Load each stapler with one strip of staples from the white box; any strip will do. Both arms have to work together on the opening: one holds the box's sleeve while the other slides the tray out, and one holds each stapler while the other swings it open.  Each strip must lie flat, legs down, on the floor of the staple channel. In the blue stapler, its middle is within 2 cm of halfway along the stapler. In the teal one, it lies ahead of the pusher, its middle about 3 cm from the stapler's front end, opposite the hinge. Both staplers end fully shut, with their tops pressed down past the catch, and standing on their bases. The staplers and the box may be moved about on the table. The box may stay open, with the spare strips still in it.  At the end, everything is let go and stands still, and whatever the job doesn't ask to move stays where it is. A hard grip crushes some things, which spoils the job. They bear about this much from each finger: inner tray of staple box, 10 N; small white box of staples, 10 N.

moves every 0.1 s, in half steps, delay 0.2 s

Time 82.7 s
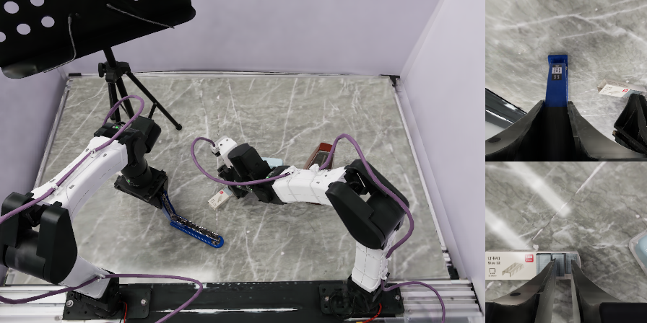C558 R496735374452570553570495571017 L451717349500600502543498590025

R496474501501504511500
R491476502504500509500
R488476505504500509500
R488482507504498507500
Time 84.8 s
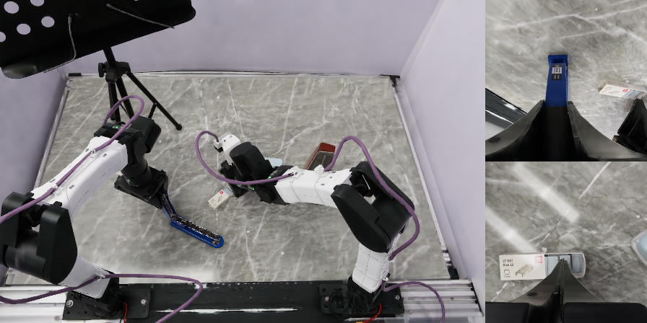C558 R494732374449567554574502567000 L451717349500600502543498590025

R502538492488506497500
R502538494491504495500
R504536495491504495500
R506536495491502495500
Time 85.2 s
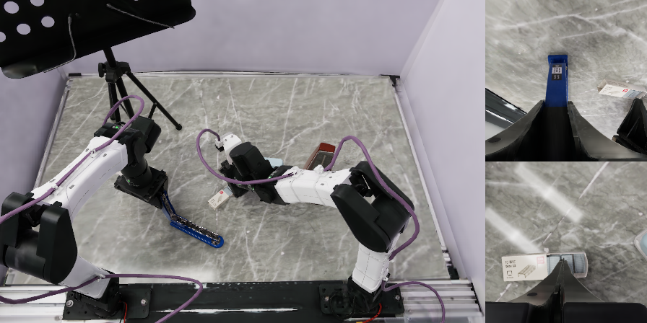C558 R494732374449567554576505565000 L451717349500600502543498590025

R505534497491502495500
R505530497493502496500
R501518496
R501508496
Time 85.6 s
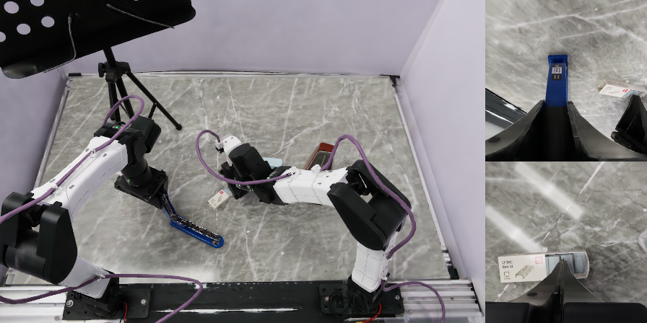C558 R494734373450569553576506565000 L451717349500600502543498590025

R503508497
R503508497
R503508497
R503508497
R503508497
R503508497
R503508497
R505508497
R505508497
R506506500502494492500
R506506500508486488500
R508506502511480482500
R512506503514476479500
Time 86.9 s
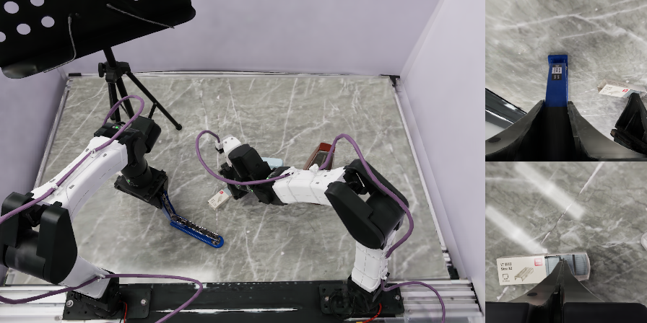C558 R494735373450569552576506564000 L451717349500600502543498590025

R512506503514482481500
R512506503511488484500
R512506503508494488500
R515506504505496489500
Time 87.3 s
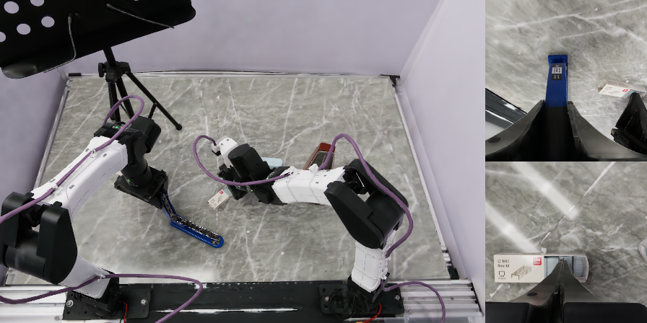C558 R494735374449569551571501570000 L451717349500600502543498590025

R513506504503498490500
R514506502503498490500
R510488503506498495500
R507470504508500500500
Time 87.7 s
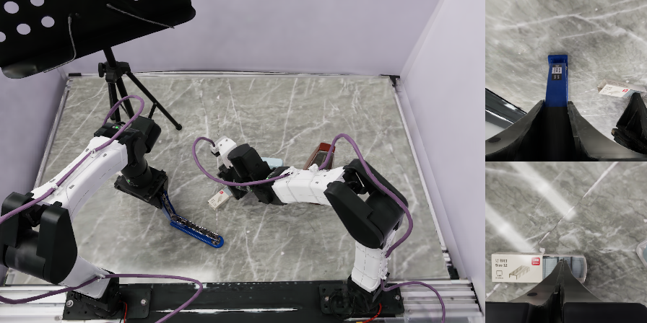C558 R494735374448569551569498572000 L451717349500600502543498590025

R505470504506502500500
R505470504506502502500
R505472504506502502500
R507472504506504502500
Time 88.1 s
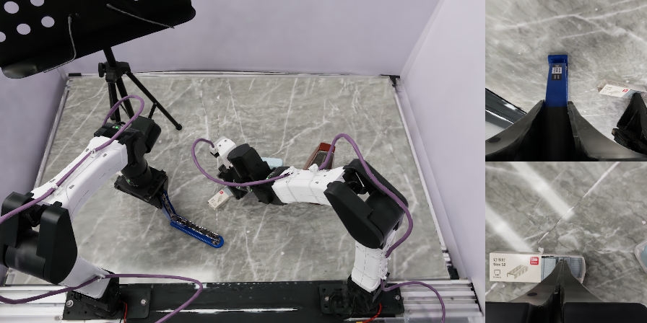C558 R494735374448569551568496573000 L451717349500600502543498590025

R505472504503504503518
R505472504503506503518
R503472503503504505516
R494474500502502507500
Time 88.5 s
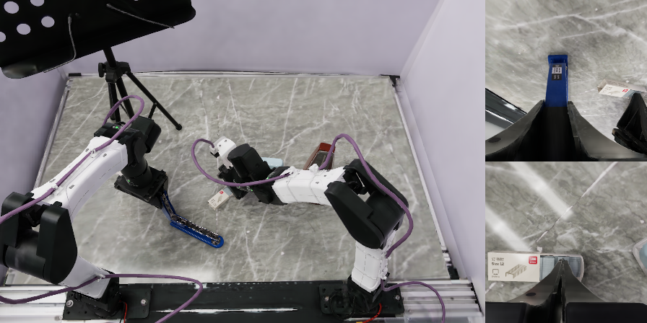C558 R495735374450569552569495573009 L451717349500600502543498590025

R489474503504500509500
R486476506505500512500
R485476508505500512500
R485480508505500510500
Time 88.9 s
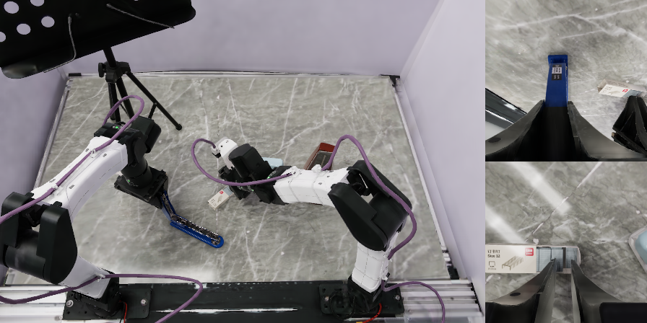C558 R497735373452571552569494572017 L451717349500600502543498590025

R486486506504500509500
R488490505502500507500
R493494504
R496498501
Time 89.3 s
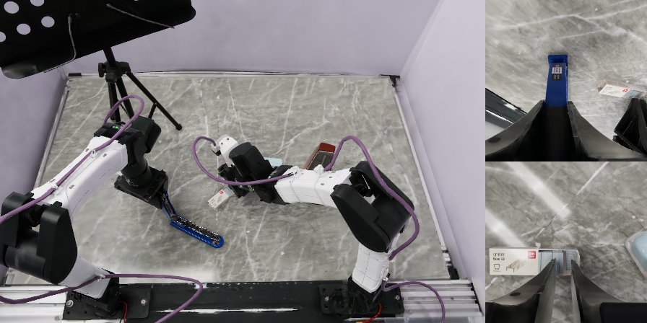C558 R496733374450569553570495572017 L451717349500600502543498590025

hold
hold
hold
hold
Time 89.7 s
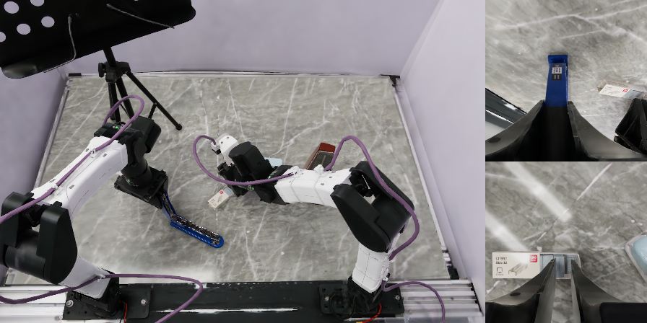C558 R495732375449567554570496571017 L451717349500600502543498590025

hold
R501504496492508506482
R500506492486518513482
R501506488480526519490
R502508486475532522500
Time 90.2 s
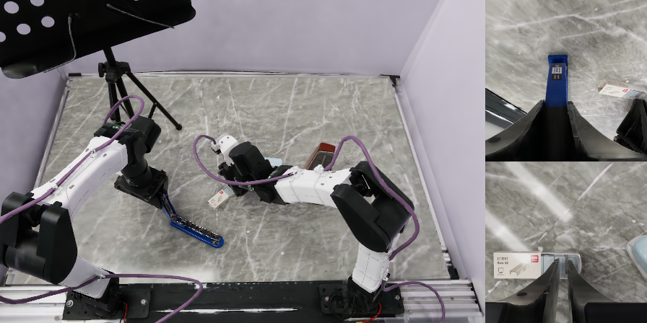C558 R495732374449567554571497571005 L451717349500600502543498590025

R503506488481524515500
R502502492488516511500
R504502495494508505500
R505502497498504501500
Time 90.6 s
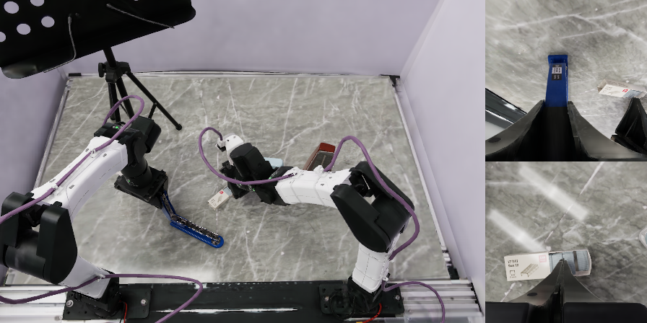C558 R494733373449568553578510562000 L451717349500600502543498590025

R505506497
R507512498497500497500
R507516498497500495500
R507518498498498493500
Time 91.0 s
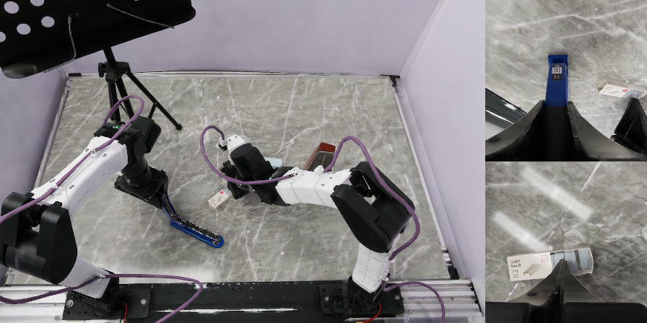C558 R494733372449568553579512560000 L451717349500600502543498590025

R509524498498498491500
R509528498496498491500
R509528498496498491500
R509528498496498491500
R509528498496498491500
R509528498496498491500
R509528498496498491500
R509528498496498491500
R509522498498498493500
R506512500
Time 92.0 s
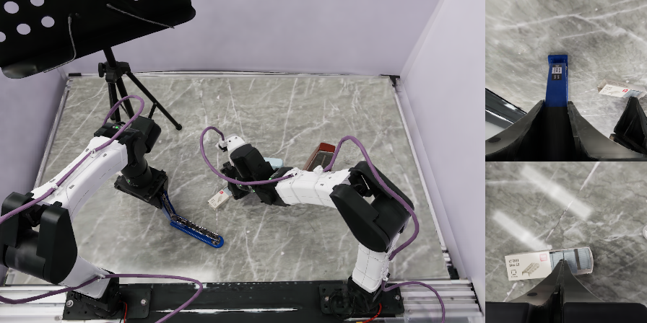C558 R495734372450569553579512560000 L451717349500600502543498590025

R504508499
R504508499
R504508499
R504508499
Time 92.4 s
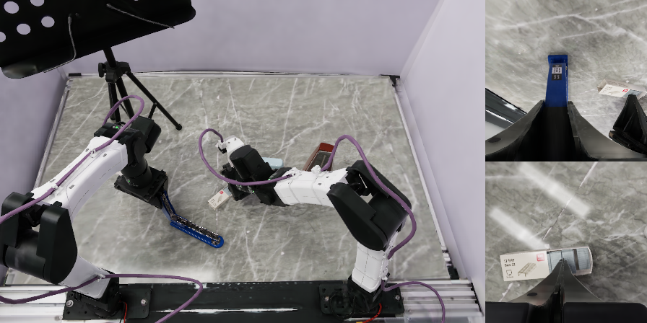C558 R495735372450569552579511561000 L451717349500600502543498590025

R504508499
R505508497
R505508497
R505506497
R503506497
R503508497
R507506498502494492500
R508506500506490487500
R510506501511484484500
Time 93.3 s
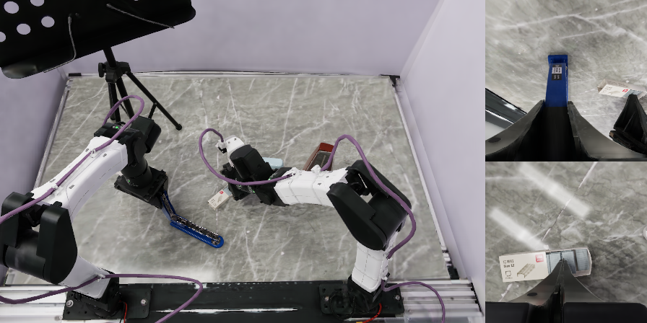C558 R495735372450569552579510561000 L451717349500600502543498590025

R510506503511482482500
R512506503514480481500
R512506503514478479500
R512506501511484482500
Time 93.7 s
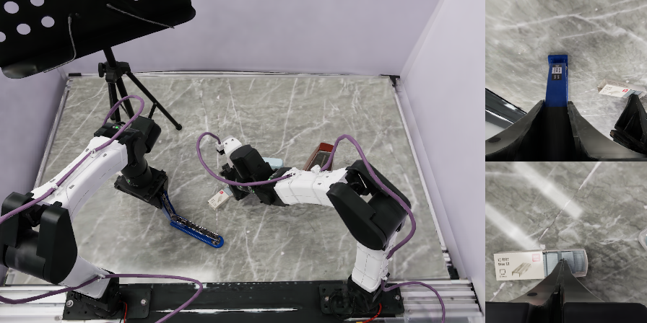C558 R495735373450569552575505565000 L451717349500600502543498590025

R511506499506490487500
R509506498503496490500
R507506498500498494500
R507506498
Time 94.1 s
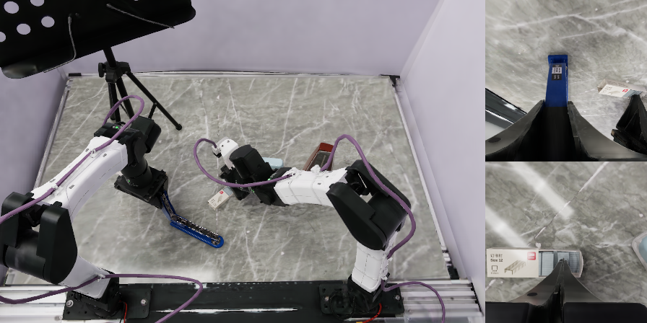C558 R496735374450569552570497572000 L451717349500600502543498590025

R507506496
R507506498
R507506496
R507506496
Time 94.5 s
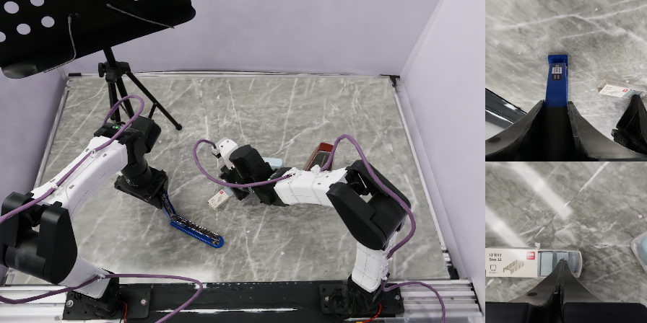C558 R496735374450569552569495573000 L451717349500600502543498590025

R505506497
R505506497
R505504497
R505504497
R505504497
R505504497
R504504499
R503504497
R503504497
R502504499
R502504499
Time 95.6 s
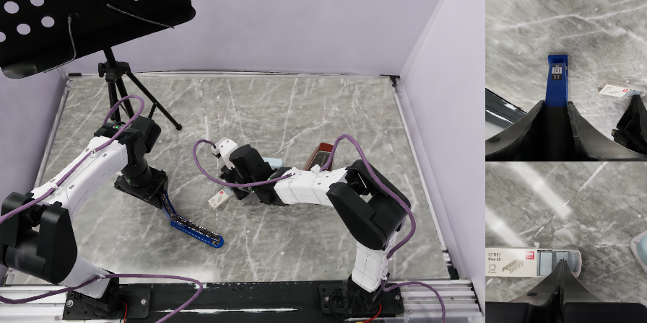C558 R496736374450569552569495572000 L451717349500600502543498590025

R502504499
R502504499
R500484500503500503500
R497466503507500506500
R497466503507500506500
R497468503507500506500
R495468503507500506500
R493468502506498508500
R491468504506498508500
R491468504506498508500
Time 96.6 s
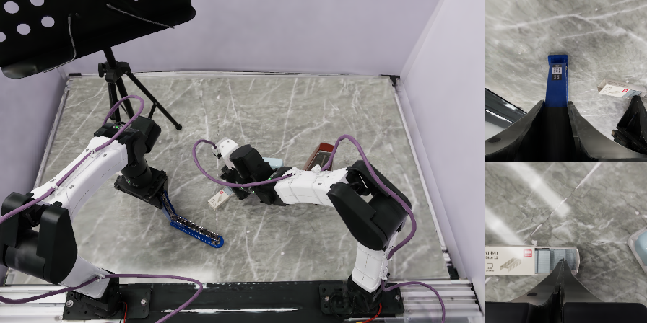C558 R497736374451570553569494572000 L451717349500600502543498590025

R489468503506498508518
R486470504505498510518
R483470508507498510516
R481472509507496512500
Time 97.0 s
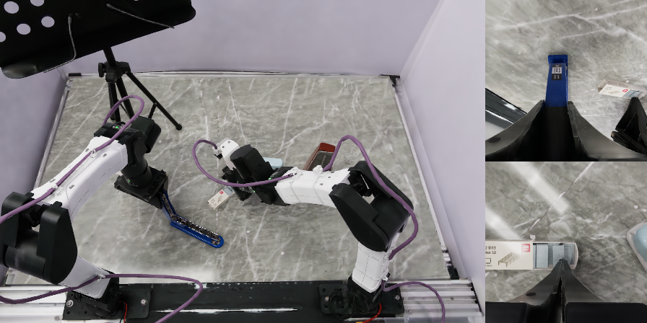C558 R498735373453571552570493572009 L451717349500600502543498590025

R479472508507498512500
R481474509507498512500
R481476509507498510500
R483482510505498510500
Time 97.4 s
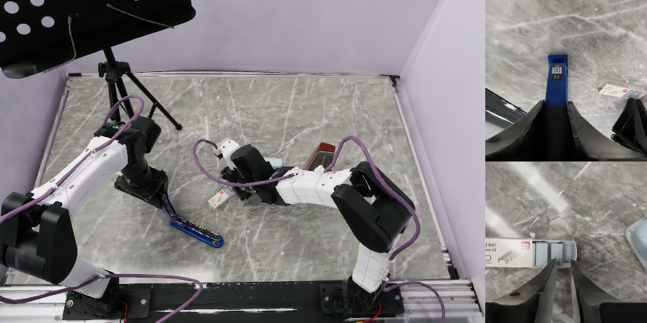C558 R499735373454572552570493572017 L451717349500600502543498590025

R488488507504500507500
R494494505
R497498503
hold
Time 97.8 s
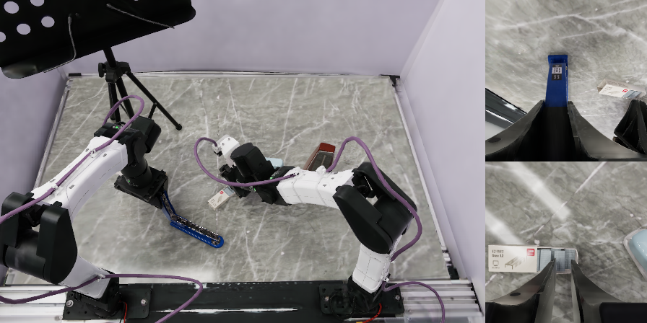C558 R497732374450568554569494572017 L451717349500600502543498590025

hold
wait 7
R501510496496502499500
R501516496494502498500
R501522496492504498500
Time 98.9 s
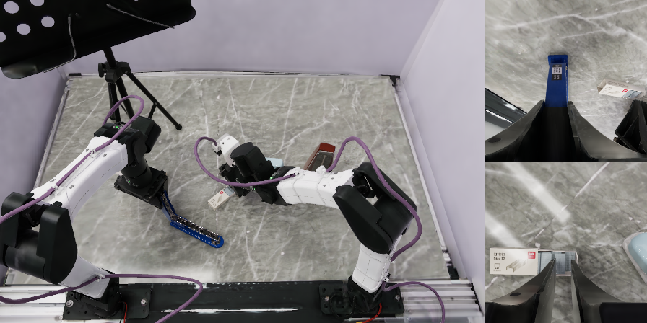C558 R496732374449567554569494572017 L451717349500600502543498590025

R502528494492504498500
R502528494492504498500
R502534494490504497500
R504540495488504497500
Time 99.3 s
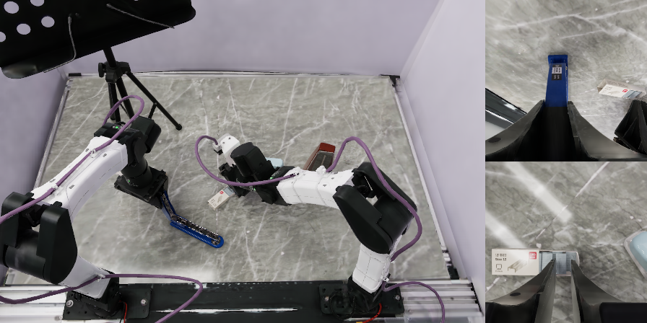C558 R496732374449567554570496571017 L451717349500600502543498590025

R504542495489504495500
R504538495491502495500
R503530497493502494500
R503526497495500494500
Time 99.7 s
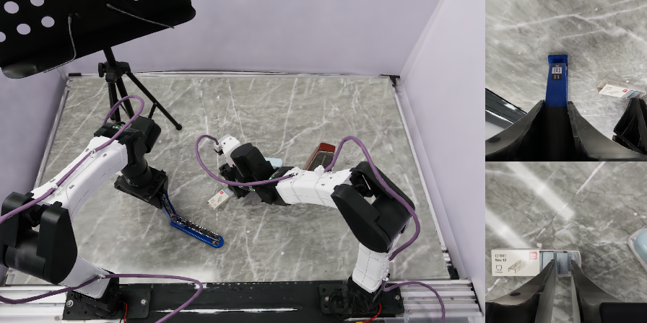C558 R496733374450568553572498569017 L451717349500600502543498590025

R503524497495500494500
R503526497495500494500
R503522497495500496500
R501516498
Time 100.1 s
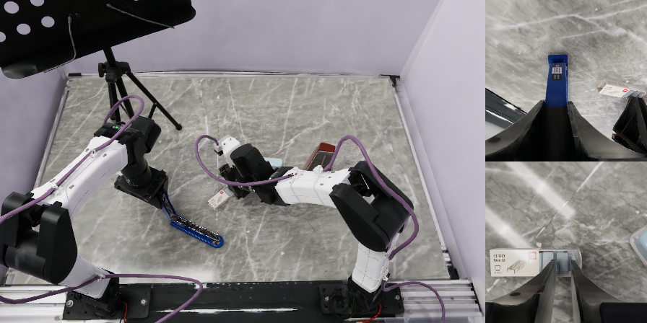C558 R496734374451569553572499569017 L451717349500600502543498590025

R502510499
R502510499
R503510497
R503510497
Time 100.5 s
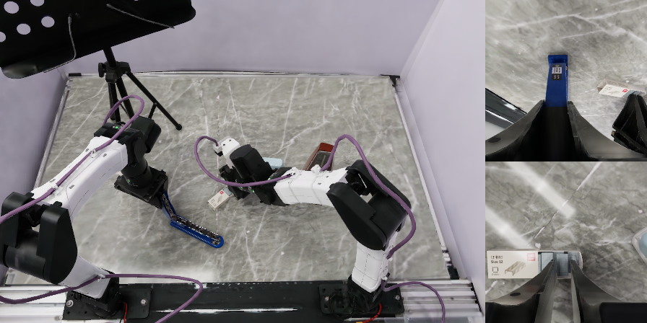C558 R496735374451569553572499569017 L451717349500600502543498590025

R503510497
R505510497
R506510495
R506510495
R506508495
R506508495
R506510495500498494500
R507512496500496492500
R509512498503492490500
R509514498503490488500
R509514496503490488500
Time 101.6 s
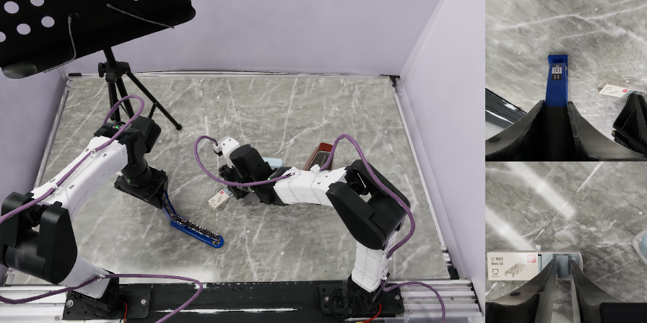C558 R496736374450569553572499569017 L451717349500600502543498590025

R509514496501494488500
R509514496501496490500
R510514495500496492500
R512514495500496492500
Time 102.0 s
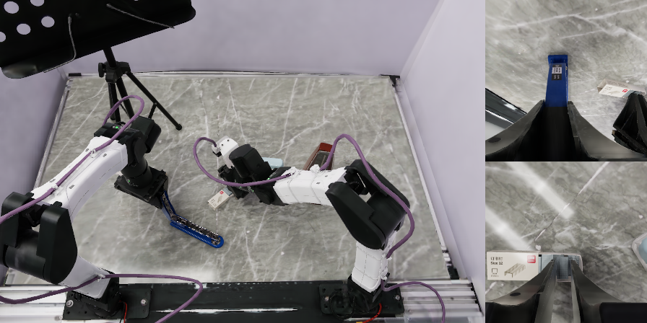C558 R495735374450569553570497571017 L451717349500600502543498590025

R512514495500496492500
R512514493500496492500
R512514493498498491500
R512514493498498491500
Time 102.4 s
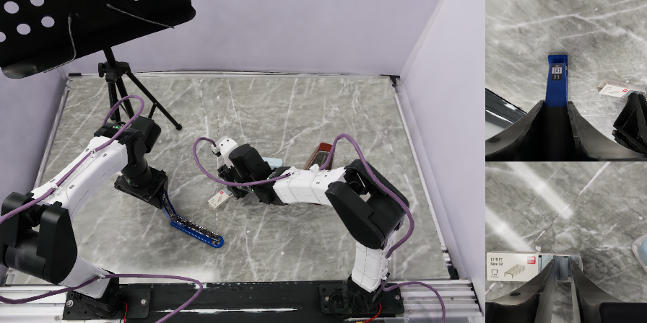C558 R495735374450569552570497571017 L451717349500600502543498590025

R512514493498498491500
R512514493498498491500
R512514493498498491500
R512514493498498491500
R512514495501496490500
R514514496501496488500
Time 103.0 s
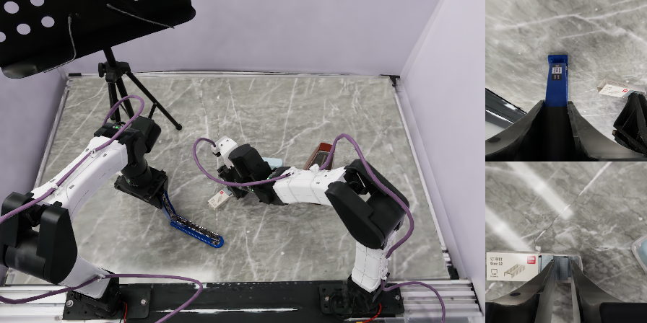C558 R495735374449569552569496572017 L451717349500600502543498590025

R514514496503494488500
R516514496504494487500
R511500499505494491500
R511502499504496493500
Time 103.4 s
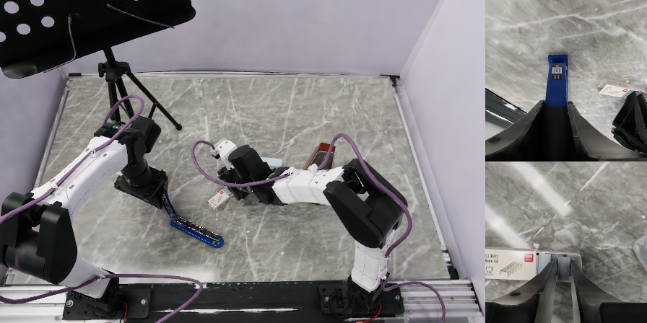C558 R496737374450570551568495573017 L451717349500600502543498590025

R511502499504498493500
R511502499502500494500
R511502499502500494500
R511502499502500494500
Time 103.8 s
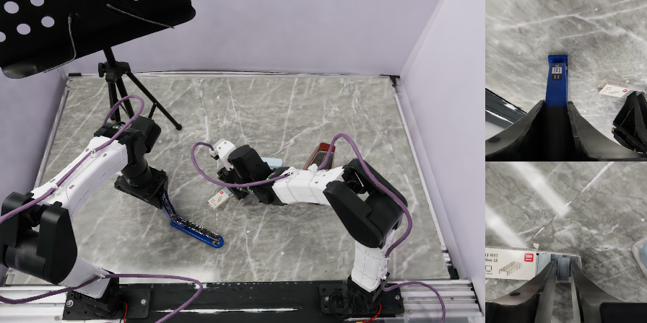C558 R496737374450570551566493575017 L451717349500600502543498590025

R511502499502500494500
R511502499502502494500
R511502499
R511502499
R511502499
R511502499
R511502499
R511502499499504498500
R511502497496508499500
R509502496496510501500
R507502496493514504500
R508502494493512502500
R508502494495510503500
R507502496496508501495
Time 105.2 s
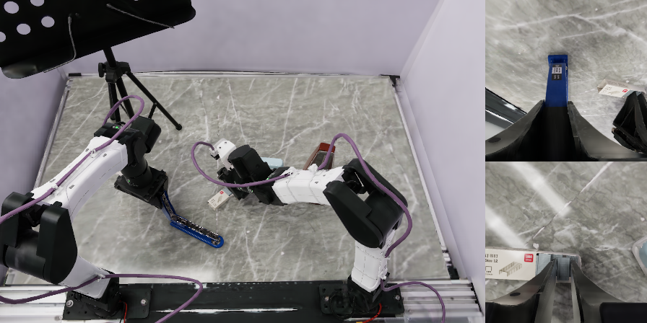C558 R496737374450570551567494574017 L451717349500600502543498590025

R508502494496506501495
R507502496496506499493
R507502496499504498494
R507502496499502498495
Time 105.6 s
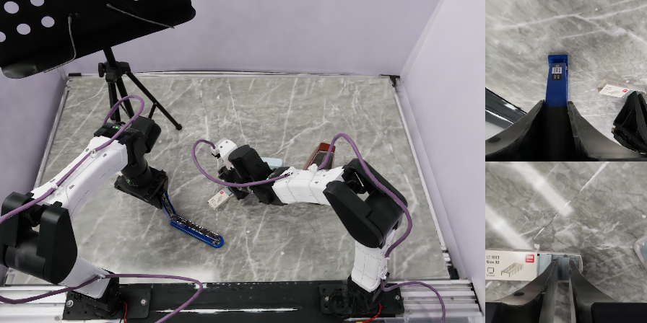C558 R496737374450570551569496572013 L451717349500600502543498590025

R509502496499502498495
R509502498499502498495
R507502498501502498495
R507502498501502498506
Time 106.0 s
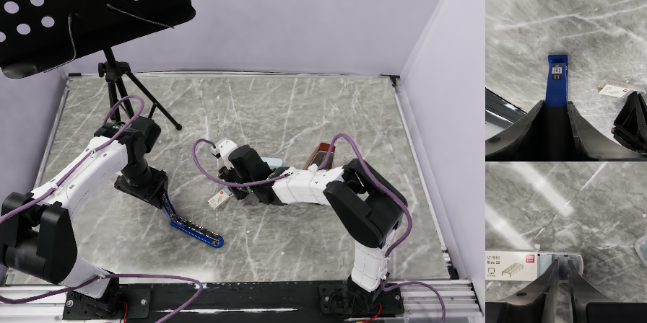C558 R496737374450570551569497572011 L451717349500600502543498590025

R507500498
R507500498
R507500498
R505500497
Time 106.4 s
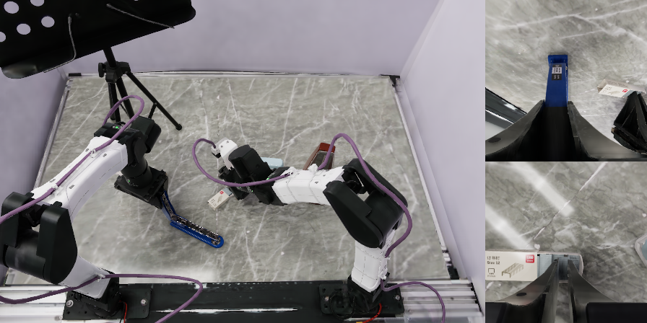C558 R496737374450570552570497571011 L451717349500600502543498590025

R504500499
hold
hold
hold
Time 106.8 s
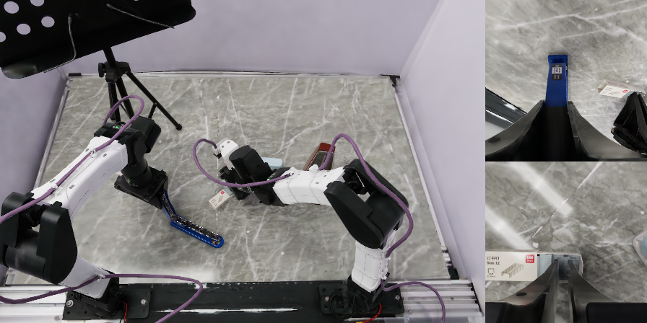C558 R496737374451570552570496571011 L451717349500600502543498590025

R498482501504498501500
R497464503507498506500
R494446507510498509500
R487430511513498514500
R460418493515490519500
R439406474516482523500
R420396460519478528500
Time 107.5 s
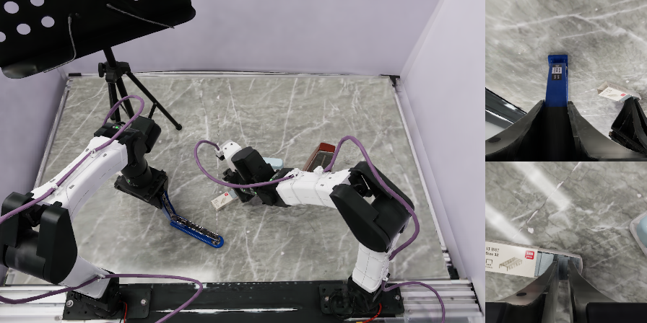C558 R500737371455573551571495570011 L451717349500600502543498590025

R418400472519480528500
R413402469518478530500
R416404465516480530500
R409400453516476532500
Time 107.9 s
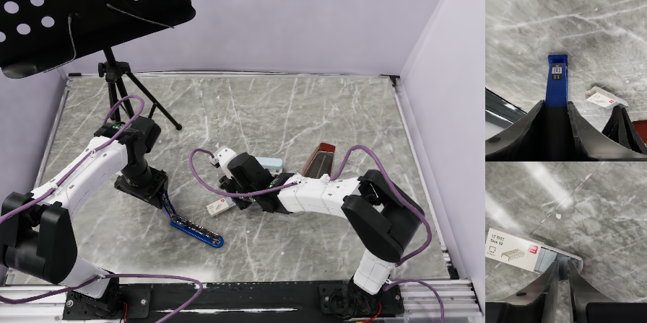C558 R497732364452573548566494575011 L451717349500600502543498590025

R401398440517474534500
R397400437517474536500
R399408438514476537500
R403426439512478537500
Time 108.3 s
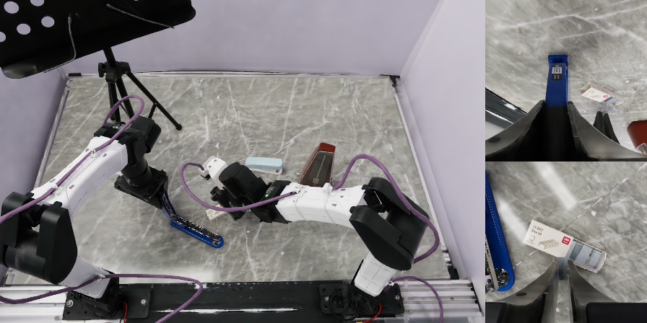C558 R491729354446572544558494582011 L451717349500600502543498590025

R407436446510480536500
R411440456510482536500
R409434468511486541500
R411434476509488540500
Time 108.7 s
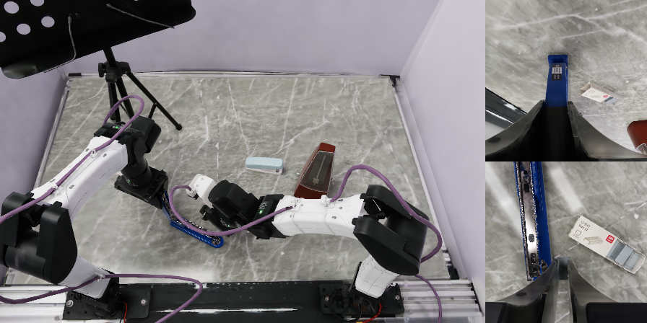C558 R486728342442572538548493587011 L451717349500600502543498590025

R420444489509492540500
R425450499508494538500
R432458505506496535500
R433462508507496533500
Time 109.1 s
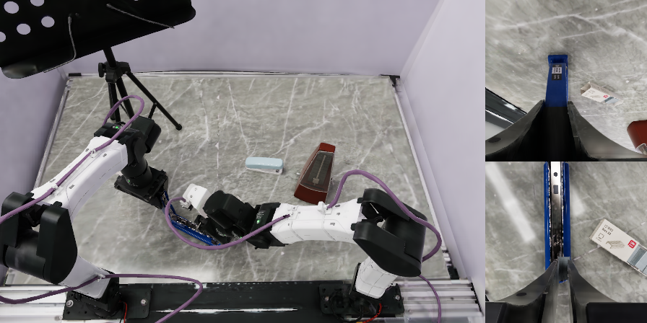C558 R482728337438570536544493589011 L451717349500600502543498590025

R434462506506496535500
R434464506507496533500
R439468503506496531500
R441466504504494528500
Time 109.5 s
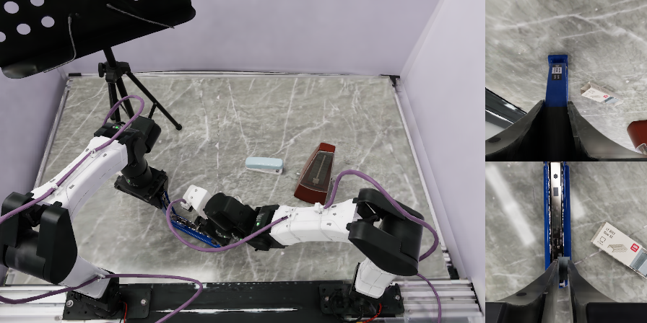C558 R481730338437568537545493589011 L451717349500600502543498590025

R446466501503494526500
R448466500503494526500
R448466500503494526500
R448466500501494525500
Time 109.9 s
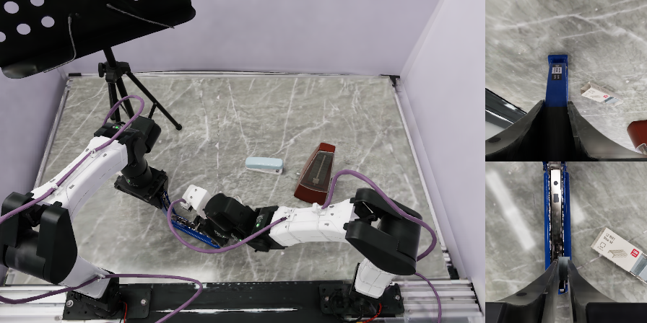C558 R480730338435566538545493589011 L451717349500600502543498590025

R449466498502494523500
R451466498502494523500
R457466498502494521500
R463466500501496517500
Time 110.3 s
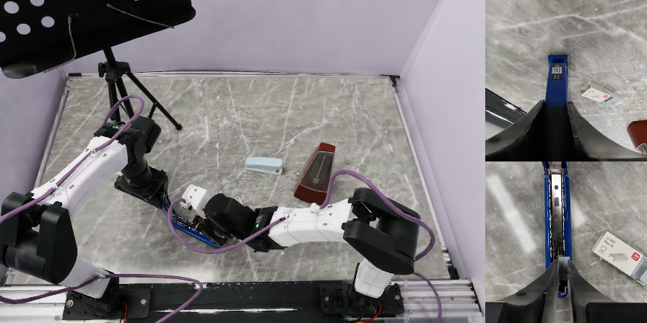C558 R479730339434565538545494589011 L451717349500600502543498590025

R468468501502496515500
R473468500502498513500
R475470501502498513500
R482474503504500509500
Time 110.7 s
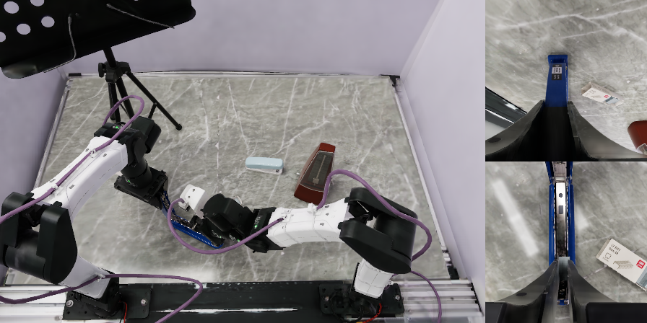C558 R477730338432563537544496589011 L451717349500600502543498590025

R493484508503502505500
R499490510
R504496507
R504498507
